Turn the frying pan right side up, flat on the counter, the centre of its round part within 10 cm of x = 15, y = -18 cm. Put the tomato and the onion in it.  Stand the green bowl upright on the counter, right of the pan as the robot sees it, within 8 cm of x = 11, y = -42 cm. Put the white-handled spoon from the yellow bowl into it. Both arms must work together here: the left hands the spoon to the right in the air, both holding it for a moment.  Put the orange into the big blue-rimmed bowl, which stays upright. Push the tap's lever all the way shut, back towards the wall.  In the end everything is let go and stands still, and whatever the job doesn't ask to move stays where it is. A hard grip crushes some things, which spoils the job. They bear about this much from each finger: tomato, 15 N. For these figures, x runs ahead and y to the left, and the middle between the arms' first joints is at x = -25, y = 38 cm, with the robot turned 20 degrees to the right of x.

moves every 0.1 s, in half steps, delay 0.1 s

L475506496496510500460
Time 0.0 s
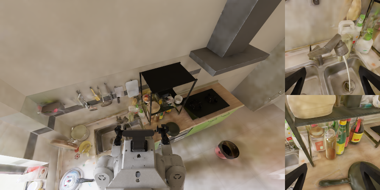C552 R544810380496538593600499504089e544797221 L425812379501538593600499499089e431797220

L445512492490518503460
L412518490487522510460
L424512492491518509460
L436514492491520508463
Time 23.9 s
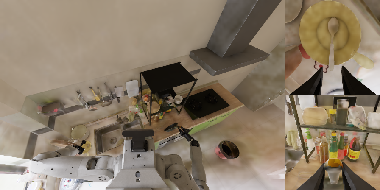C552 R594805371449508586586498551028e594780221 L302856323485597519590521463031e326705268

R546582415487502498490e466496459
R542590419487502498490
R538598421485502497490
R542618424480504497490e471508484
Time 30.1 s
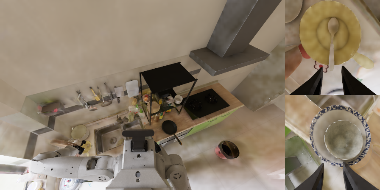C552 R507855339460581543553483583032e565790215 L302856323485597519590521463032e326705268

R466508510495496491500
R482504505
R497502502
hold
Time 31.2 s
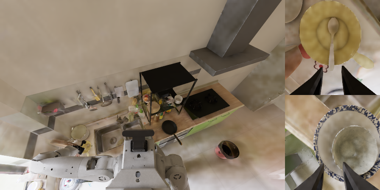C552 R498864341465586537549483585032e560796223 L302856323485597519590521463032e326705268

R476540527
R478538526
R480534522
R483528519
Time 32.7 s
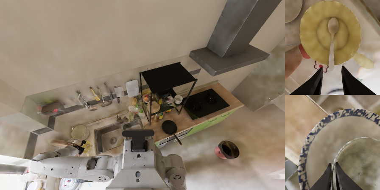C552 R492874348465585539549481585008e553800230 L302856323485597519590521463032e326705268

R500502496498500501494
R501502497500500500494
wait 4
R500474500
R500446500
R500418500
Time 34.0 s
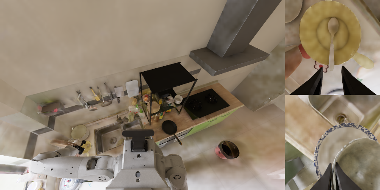C552 R491856346463586536550486586006e557799228 L302856323485597519590521463032e326705268

R609468567509512495494e505502509
R626488574509516495494
R613496563505512497494
R611496564505512497494
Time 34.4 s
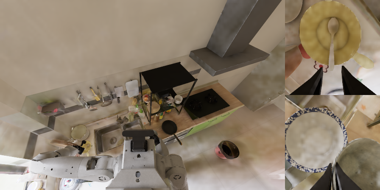C552 R514851357469586541557483580006e560799231 L302856323485597519590521463032e326705268

R621494572507512496494e517508534
R624494575509514495495e517508539
R617494574507514496494
R615496571507512496494
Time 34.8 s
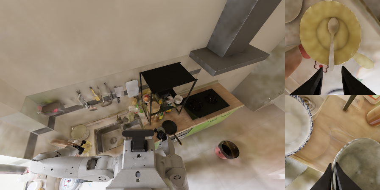C552 R535852367474586544564481575006e563800236 L302856323485597519590521463032e326705268

R619494573507512496494
R627492576508514493494
R623492576508514493494
R621490577507512496494
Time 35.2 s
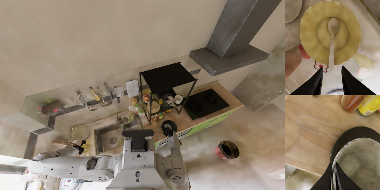C552 R559854379479586547570480568006e569801245 L302856323485597519590521463032e326705268

R623490576507512496494
R626490578508514493495
R626488578508514493494
R624488578507514496495
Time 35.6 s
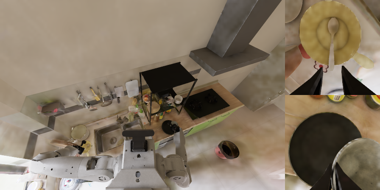C552 R585856392486585550577477560006e575801258 L302856323485597519590521463032e326705268

R628486577507514496494
R619490573508512493494e541482573
R607496568508510493494e537482571
R581504551506508494495
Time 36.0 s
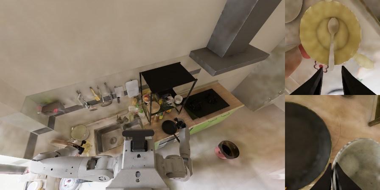C552 R606858403491585553582476552006e580800271 L302856323485597519590521463032e326705268

R556512539505506497494
R537516530505502497494
R530518525
R525522520
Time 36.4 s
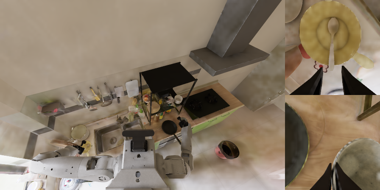C552 R619863409495584554583474549006e583797280 L302856323485597519590521463032e326705268

R520522523
R516522521
R515522519
R512524518
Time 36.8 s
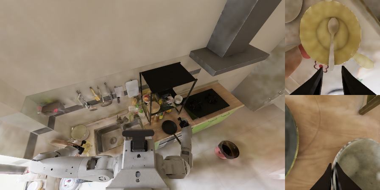C552 R623871410495584554583474549006e583797285 L302856323485597519590521463032e326705268

R512526518
R508520518
R510512517
R505502513
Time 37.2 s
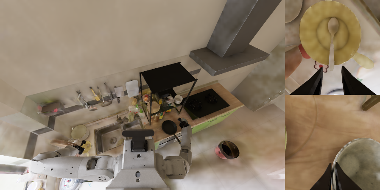C552 R625876412495584555583473549006e582796289 L302856323485597519590521463032e326705268

R501500506
R500498504
R500496504
R498498505
R498498505
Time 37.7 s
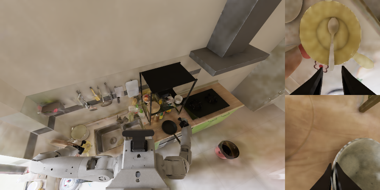C552 R625877413496583556583472548006e582796291 L302856323485597519590521463032e326705268

R500496504
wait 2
R500498500500502500526
R500500500500502500526
R500500500500502500520
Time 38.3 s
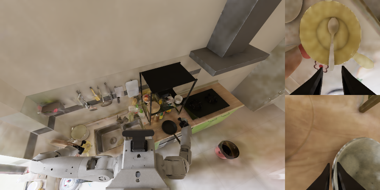C552 R625877414496583556583472548012e582796291 L302856323485597519590521463032e326705268

hold
hold
hold
hold
R502486492 L497524506499502503500
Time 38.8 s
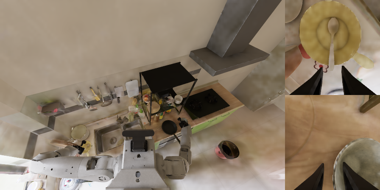C552 R625877414496583556583472548031e582796290 L302856323485597519590521463032e326706268

R503472480 L495548512501504506500
R503462469 L500566512501504506500
R501462461 L510574501
R498456451 L506564506500500500500
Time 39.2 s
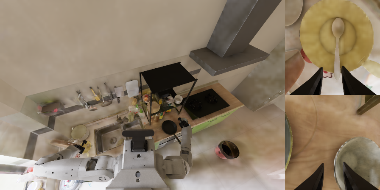C552 R623871410496583556583471548031e582797284 L299864325481596519588525459032e327716264

R497446445 L496548514
R491450443 L494540515
R489458444 L491536517
R490470457 L494534515
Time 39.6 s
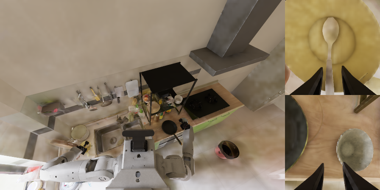C552 R622861401497583556583471547031e584798271 L299874326481596518587525459032e330730261

R494478469 L499532510
R497488483 L503520505
R502494495 L502508503
hold
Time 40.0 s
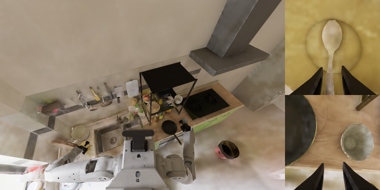C552 R621858395497583555583471548031e585798264 L298879327481596519588526459032e332737260

hold
hold
hold
L498498501500500500468
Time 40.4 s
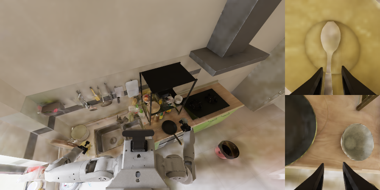C552 R621857395497583555583472548031e585798264 L299879327481596519588525459032e332737260

L500500500500500500468
L500500500500500500484
L500500500500500500492
L500500500500500500492
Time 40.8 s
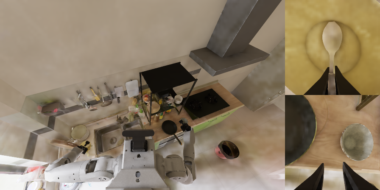C552 R621857395496583555583472548031e585797264 L299879328481596519588525459009e332736260

L500500500500500500492
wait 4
R490498494504496500500 L505476497
R479496491509492500500 L511454496
R465494483512488500500 L508430493
R475504480506492499500 L499444494
R467506477507490501500 L498442492
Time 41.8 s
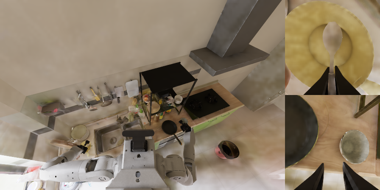C552 R619854394494580560580468550031e585797261 L301870327482597519588524460009e329726262

R477502488507492501500 L504458495
R462494482513488499500 L527452492498500497492
R474496487511492499500 L518460495
R459498475512488500500 L521450493499500498492
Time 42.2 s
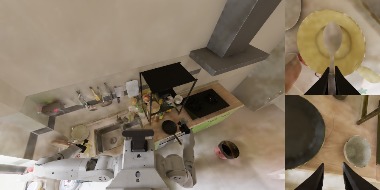C552 R614853393491576565577464553031e583798256 L302862328481596519588525461009e327715265

R470504480507492501500 L513458499
R459496475512488500500 L558460504502492487492
R448490472518482499500 L595458518505484476492
R435488465522478499500 L628470524506480469492
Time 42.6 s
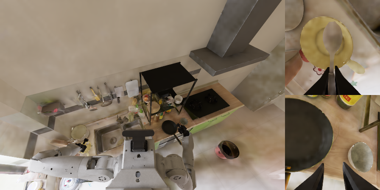C552 R606851389485569571572459556031e580798249 L311852328486597519592520466009e326702270

R434496459520480498500 L633480533507478468492
R434494459520480498500 L634488535507476467492
R433490462521478500500e496486447 L636490534507476467492
R434490464521478500500e498484451 L639490535509478467492
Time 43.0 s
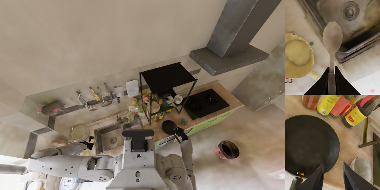C552 R594847383475557578563448558031e578796238 L337849333505597522598499482009e326699271

R436492463520478498500 L638490533509478467492
R436490463521478497500 L638490533507476467492
R434488464522478499500 L639488535507474467492
R436490463521480500500 L640488537508476466492
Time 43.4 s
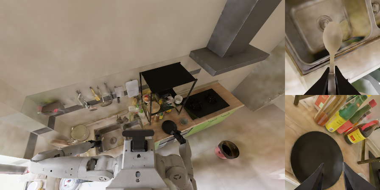C552 R582843378463545582553438558031e577794230 L364846339523593529597476499009e326706269

R436490463521480500500 L639490532508476466492
R434490464522478499500 L638490533507474467492
R434490464521478497500 L641488531507474467492
R436488463520478498500 L642488533508476466492
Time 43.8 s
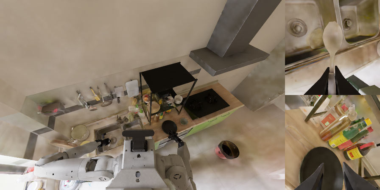C552 R569840372452532581544428554032e575792225 L391844346538584538588455514009e327718265

R434486464521478500500 L637488531508476466492
R460494477512488500500e516488487 L587494520503484477492
R460496477512488500500e524486489 L581492519503486480492
R473498481508490498500 L554492515504488486492
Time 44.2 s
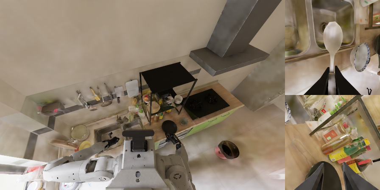C552 R558838366442522579538422549032e575791222 L415842350548574547574437523009e332735261

R468492476512486498500 L573490523505486481492e531572473
R473494485509490500500 L567494513502488483492e530564476
R461492479513486499500e532484496 L584494515502484478492
R467496482509490500500e546478500 L571500504499488482492
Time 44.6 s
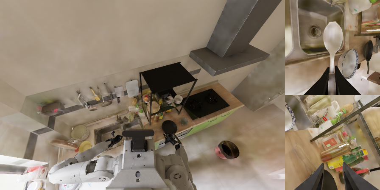C552 R552835364437515576533417545032e577789221 L426840356550567554565429527009e336746258

R462498473510484497500 L579498511503486480492
R481494483508490498500 L567494513503488485492
R460494481512490500500e530486504 L573492519504486482492
R464498486507492501500e543480508 L567492517504488482492
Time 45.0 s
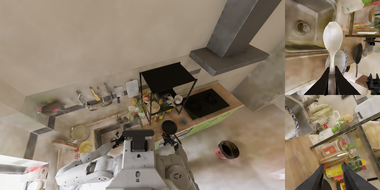C552 R546834361432510572530413540032e583787221 L439840358553560559554422531009e344759254

R453500478507486496500 L578492516503486480492e562576475
R483492494508494498500 L568494515502486483492e558566477
R456494488507492501500e526490510 L580494520504484482492e571574479
R462498489505494502500e540484514 L569498512501490486492
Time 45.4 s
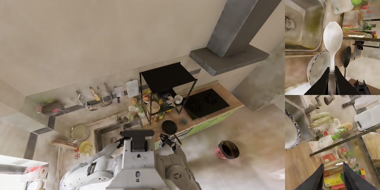C552 R539833358428507569527411537032e588785222 L453837362555552566541415533009e353771252

R455498486505492497500 L577498514500490484492
R485496502505498497500 L564494519502490487492
R464498497503496498500e514498513 L571494529503490489492
R468498495e524492514 L565496521501494493492
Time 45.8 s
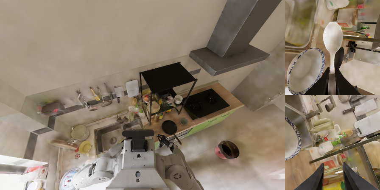C552 R532832356425505566525410535032e591783224 L467837364555546570531411534009e365782250

R461500492 L580494524501492490492e581556501
R485498502 L563494522502494492492e570546498
R472498499 L581498530499494494492e584552510
R475500496e510498510 L563498522
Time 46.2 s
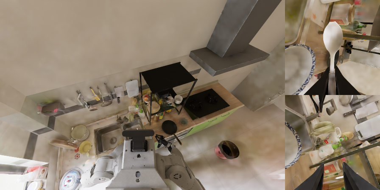C552 R526832356424505565524409535032e593783225 L480837368554544572526410535009e377791251

R466500496501498502500e507502512 L578488532
R481500499 L551492522
R485498506 L554498527
R475500500 L568496528
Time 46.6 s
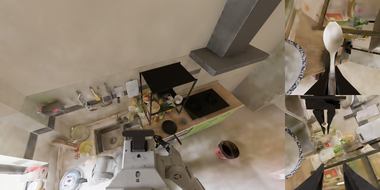C552 R520832355424505565524410535032e593784226 L492837373554543572525410535009e389798255

R474500499 L564500524e566526516
R473500497 L551492522e558522509
R485500497e500502504 L526492510
R493500499e505500504 L510500501
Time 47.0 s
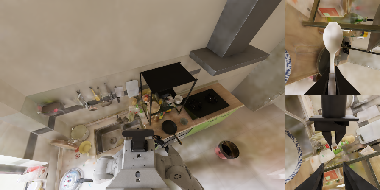C552 R517832356424505565524409535032e592785227 L503836377554542573523409535009e399802258

R497500499 L497506499
L497504499
hold
hold
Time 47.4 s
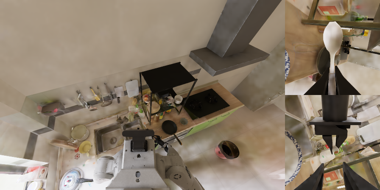C552 R516832356424505565524409535032e591785227 L504836377554543573524410535009e400802258

hold
R483498514
R469494531
R461490540
R460490543
R463498532
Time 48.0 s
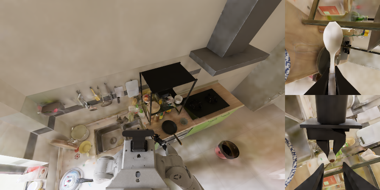C552 R511830361424504564523409534032e589788231 L504836377554543572524410536009e400802258

R469502527
R484502516
R494502506
hold
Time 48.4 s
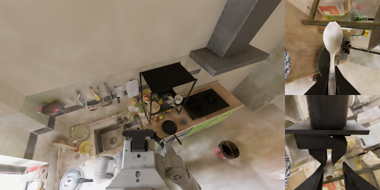C552 R506830366424504564524409534032e585792235 L504836377554543572524410536009e400802258

hold
hold
hold
R500502500500500500468
R500502500500500500468
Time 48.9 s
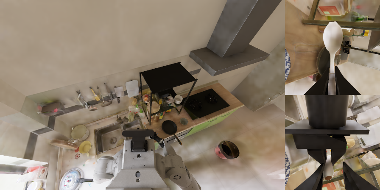C552 R506830366423504564524409534024e585792235 L504836377554543573524410535009e400802258

R501496502501502502484
R500498500501500502487
R500498500501500502487
R500498500500500500487
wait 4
L500500500502500499524
L500500500502500499524
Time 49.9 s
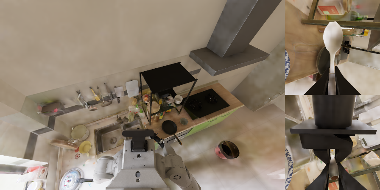C552 R505831365423505564523409535014e585792235 L504836377554542572524409535012e400802258

L500500500500500500518
L501496502
L501496502
hold
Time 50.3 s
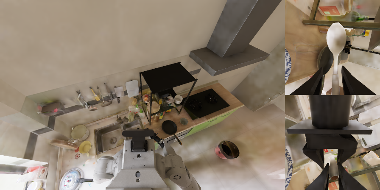C552 R506831365424505564524409535014e585792235 L504837377554543572524410535031e400802258

hold
L491492489
L483486478
L471478464
L465480453
R528502496 L461476460504506507540
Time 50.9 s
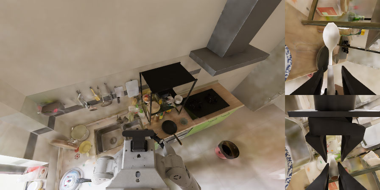C552 R505831365424505564524409535014e585792235 L500832373554541573524409534031e395800256

R556504489 L461470471509512511540
R595510486499502503490 L465468499512518518525
R621516483497502504490 L472464520516522521506e457482533
R633522492493508508490 L478460535520522523500e464486546
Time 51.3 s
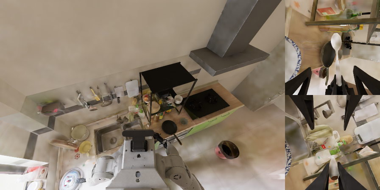C552 R515830364424502565526409533014e589789233 L494828367557543570532410529071e386796253

R634524498489514513490 L480460534519522522500
R631522516487520521490e550470511 L483460530519524522500
R627522530486524528490e545476523 L476464532518524524500
R624524541483526530490 L477466533518522524500
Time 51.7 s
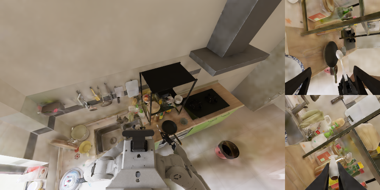C552 R545834366433498574543417536014e599782232 L490820374562543566551414508071e377792264

R629514554483532535490 L481462531519522522500
R625512556484532537490 L481462531517524522500
R619516553484532537490 L480464530517524522500
R620514554483532535490 L477462533520524523500
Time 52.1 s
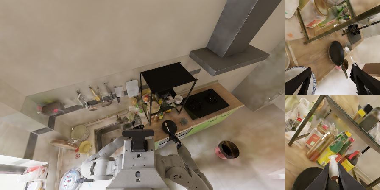C552 R569837374451493587568434533014e603781236 L487815379565545561562422491071e371788273

R622516553483532535490e518498536 L479462532519524522500
R625512556485532534490 L481462531519524522500e478474542
R627512559485532534490 L479460532519522522500e480474541
R621514556483530535490 L481462531519522522500
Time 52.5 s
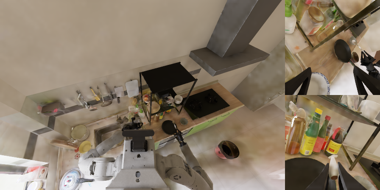C552 R596841386477495597591464519014e605782243 L482807385568549555571438468071e364781283

R623514555483532535490 L479460532519524522500
R616514552485530531490e483522535 L477460533520522523500
R603516548486526528490e478526538 L477462533520522523500
R575524536491522521490 L481462531517522522500
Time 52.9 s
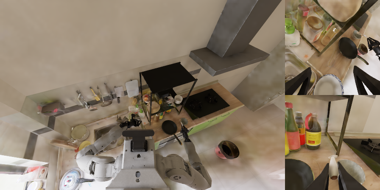C552 R622844396499504600599488502014e605783251 L478800391569553550572454448071e360775291

R540540523493512516490 L479462532517522522500
R530540517494508510490 L477462536519522522500
R526538513497506506490 L477462536519522522500
R519534510 L476464534517520522500
